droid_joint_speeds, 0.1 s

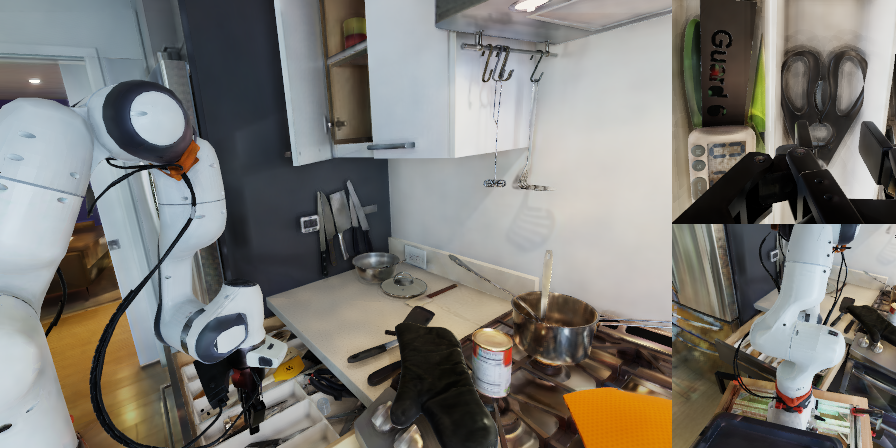R joints -5 26 4 -157 -6 179 22, 339 11 -46, -9 3 -100, 33 94 0, 35. Camera -3 -570 566, 75 61 -24, 61 -79 -9

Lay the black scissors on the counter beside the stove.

[0.15, 0.41, -0.09, 0.14, 0.04, 0.29, 0.03, 0.60]
